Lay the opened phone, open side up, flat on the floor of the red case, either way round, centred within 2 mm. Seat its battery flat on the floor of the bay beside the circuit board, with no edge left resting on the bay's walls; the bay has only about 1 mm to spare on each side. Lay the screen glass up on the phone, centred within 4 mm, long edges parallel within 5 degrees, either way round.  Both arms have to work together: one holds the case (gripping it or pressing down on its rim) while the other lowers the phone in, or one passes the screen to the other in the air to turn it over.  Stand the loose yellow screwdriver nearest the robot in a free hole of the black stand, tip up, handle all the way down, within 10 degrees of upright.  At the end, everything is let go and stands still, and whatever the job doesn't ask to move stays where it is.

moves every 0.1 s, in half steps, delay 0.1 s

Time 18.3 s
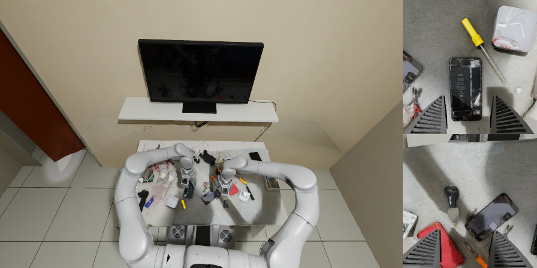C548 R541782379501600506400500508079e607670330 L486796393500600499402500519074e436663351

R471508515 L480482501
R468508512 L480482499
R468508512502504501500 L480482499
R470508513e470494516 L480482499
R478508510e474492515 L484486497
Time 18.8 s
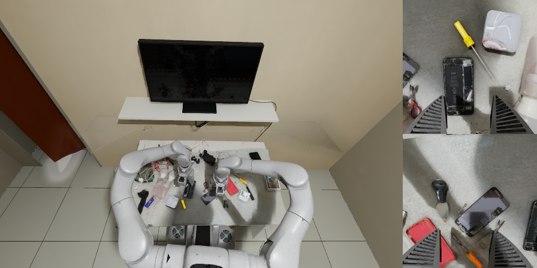C548 R534783382501600507401500510079e601670334 L482791394500600500402500518074e432659349

R480504514 L484488497500502500500
R475506513 L480488496
R473508513 L477488499
R471508512500504500500 L476486500503502500500
R470508511 L476486500
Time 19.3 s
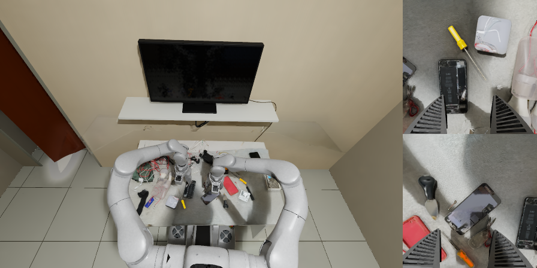C548 R528785385501600508401500511079e595670337 L478788393500600501402500519074e428657347

R471510512 L477486499
R471510512 L477486499
R478508507e475498510 L482490500
R476506506501502498500e474496509 L479494500
R475506513 L474494499502502501500
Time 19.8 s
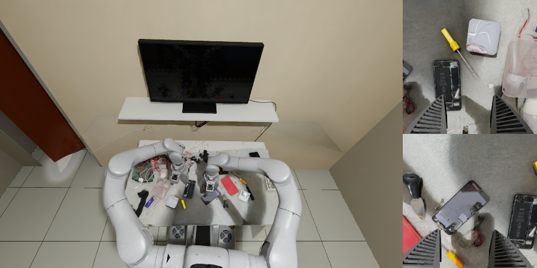C548 R522787387501600507401500512079e588672340 L473784393501600501402501520074e424655345

R473508513 L473494498
R472508510 L474494496
R472508508500504500500 L473494498500502500500
R472510508 L474494499
R471510509 L474494499
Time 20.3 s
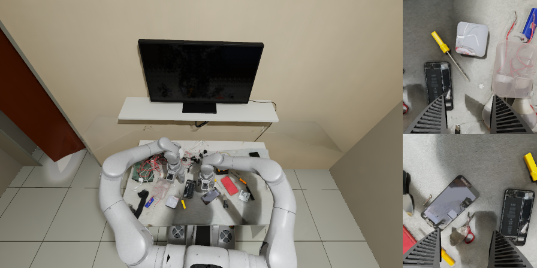C548 R516788390502600508401501513079e582674342 L467782393501600502402500521074e420654343

R476508506 L479496497500502500500
R476508503 L479498497
R473510506e472502505 L476498497
R471512506e469504505 L473498498503502500500
R472510508500502500500 L473498498
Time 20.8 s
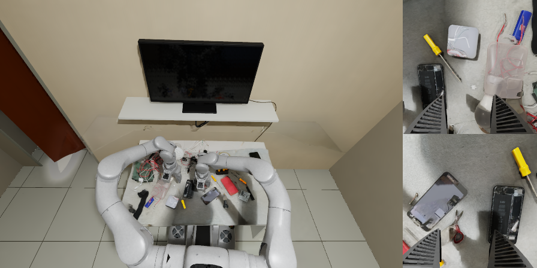C548 R509790393502600508401501514079e575677344 L462781393501600503403500523074e416653341

R471510506 L474498496
R469512505 L473500498
R470512503 L473500498500502500500
R476510500 L479500497
R476510500 L479500497
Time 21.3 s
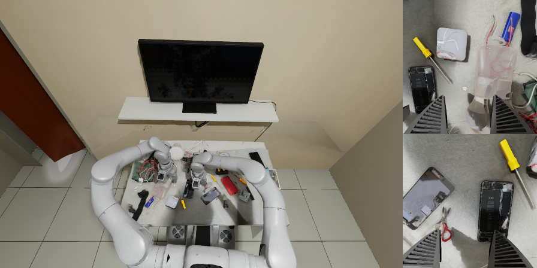C548 R503793396502600509401500516079e568680345 L455780393501600504403500524074e411653338

R475514502 L474500499
R473516500497502500500 L474500499500502500500
R476516500 L476498500
R476516500e472510499 L479498500
R479514500e473506498 L480498501503502500500
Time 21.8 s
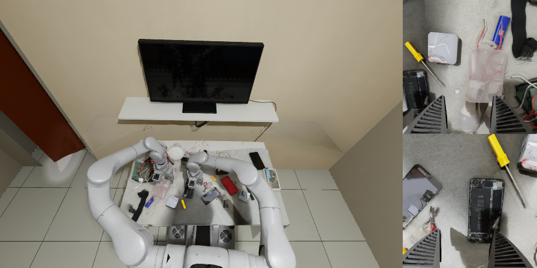C548 R498796397502600508401500517079e562684345 L450780393501600504403500525074e408654336

R482510503 L483498501
R483508501 L487498499
R486512498497502500500 L487498499
R487512499 L487500499
R490510496 L490500502
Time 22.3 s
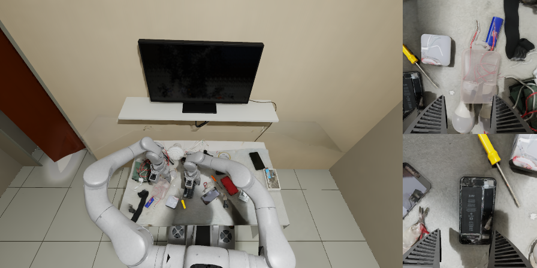C548 R494798399502600508402500517079e557687344 L446780393501600505403500526074e406654334

R491510495 L493498502e504490498
R493510496 L492498501e504488498
R493510496 L490496505
R493510496497500500500 L492498506
R495510496 L490502502
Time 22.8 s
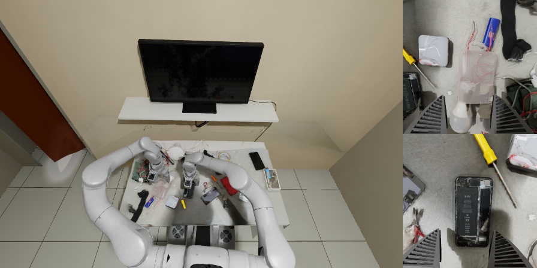C548 R492799399502600507402500518079e554690343 L444779393501600505403500526074e406653333

R495508496 L490502499
R495508496 L493502499
R495506496 L493502499500502500500
R495506496 L492502501
R496506499 L494500500e504490498
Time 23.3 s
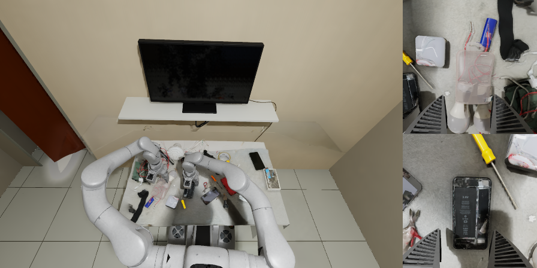C548 R492801399502600506402500518079e552692343 L442779393501600505404500527074e405653332

R498508499 L494500500e506488500
R497508497497500500500 L495498506
R497506497 L496500507
R495506496 L495502503
R495506496 L493502502
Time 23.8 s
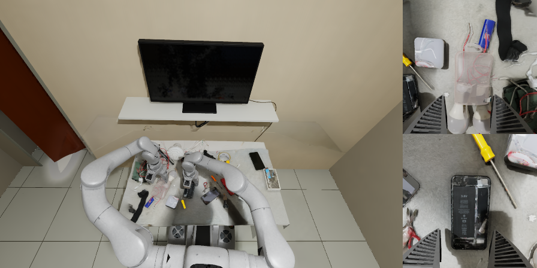C548 R491802400501600506402500518079e551694342 L442779392502600505404500527074e406651332

R495506496 L493502502
R495506496 L493502502
R497506497 L494502500
R498504496 L496502499e504488498
R501504496 Le506488500
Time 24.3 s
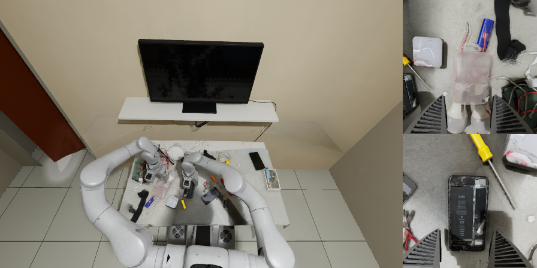C548 R490803400501600506402500518079e550695341 L440779392502600504404500527074e405651332

R500502497 L501496508
L502498507
hold
hold
hold
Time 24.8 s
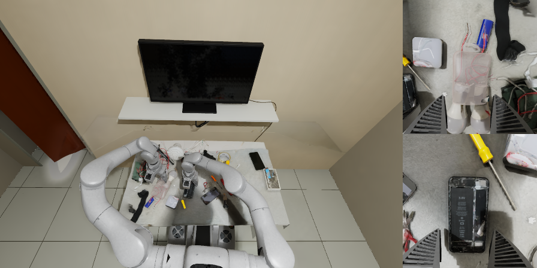C548 R490803399501600505402500518079e550695341 L440779393501600505404500527074e406650332

hold
hold
hold
R500506500
R500512500
R498514499
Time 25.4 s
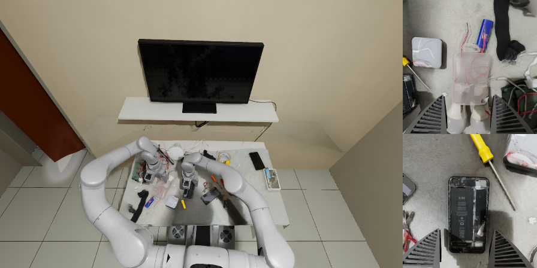C548 R490804399502600505402501518079e549696341 L440779393501600505404500527074e406650332

R498512499
R500512497
R501512498
R501510498
R500508500
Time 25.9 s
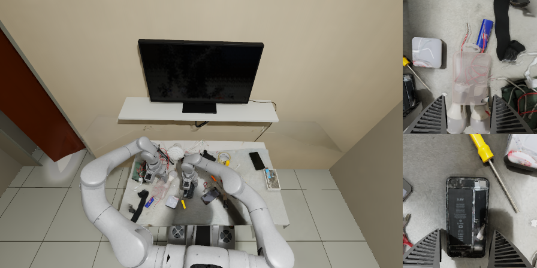C548 R490806399501600505402500518079e548698341 L440779393501600505404500527074e406650332

R502508501
R503506500
R501504498
hold
hold
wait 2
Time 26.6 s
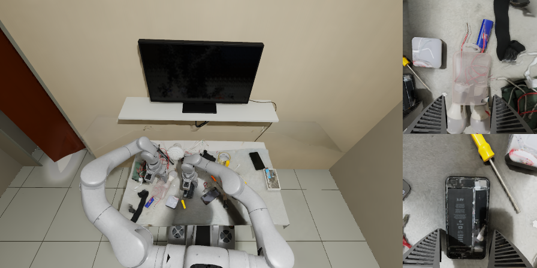C548 R490807399501600505402500518079e548699340 L440779393501600505404500527074e406650332

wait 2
R500502500
R500502500500500500494
R500502500500500500494
R500500500500500500488
R500500500500500500488
R502500501500500500488
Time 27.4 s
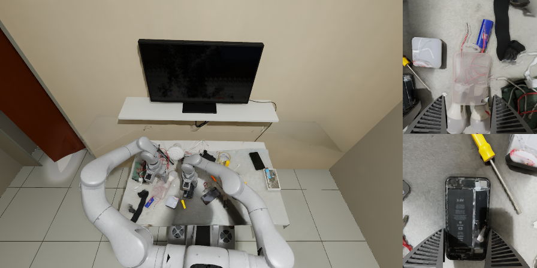C548 R490807399501600505402500518066e548699340 L440779393501600505404500527074e406650332

R502500501500500500491
R500500500500500500494
R500500500500500500494
R500486500500500500504
R500472500
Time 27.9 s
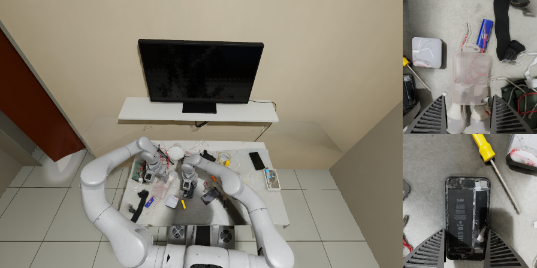C548 R490807399501600505402500518064e549698341 L440779393501600505404500527074e406650332

R511442496
R517418493
R514440502
R508472509
R502492504
